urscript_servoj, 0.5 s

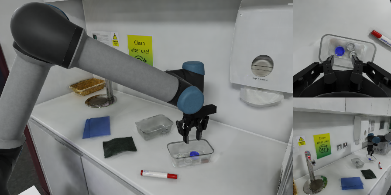R joints -210 -58 88 -120 -95 86, 635 -235 97, -3 -8 -100, -90 44 0, 47. Camera 45 -556 573, 66 63 -41, 68 -73 -3
servoj([-3.6657, -1.0143, 1.5348, -2.1010, -1.6512, 1.4969])
rq_move(114)

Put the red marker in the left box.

servoj([-3.6657, -1.0341, 1.5352, -2.0884, -1.6484, 1.4869])
